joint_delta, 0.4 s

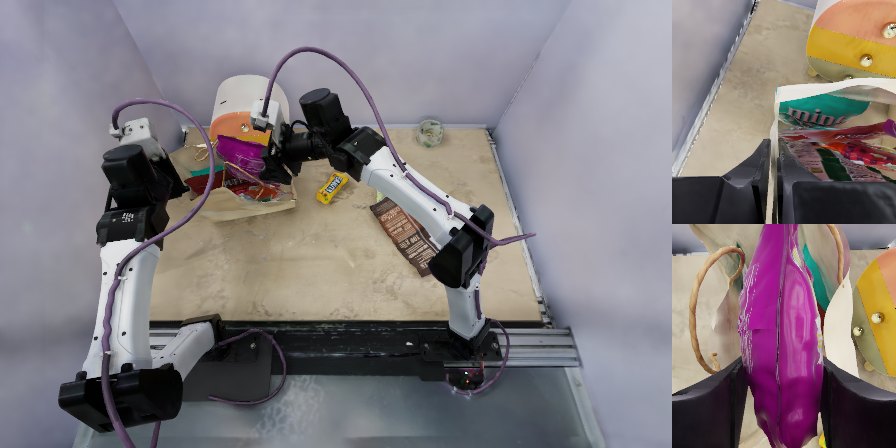R joints 46 117 123 -30 -33 -20, 338 165 316, 13 93 -35, 99 -11 9, 51. L joints 10 58 62 -28 -6 -6, 326 376 291, 87 26 -41, 31 -95 5, 4. Camera -108 12 857, 48 0 -88, 0 -100 0

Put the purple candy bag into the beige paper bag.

R503555615364508462495 L500500500502502503496
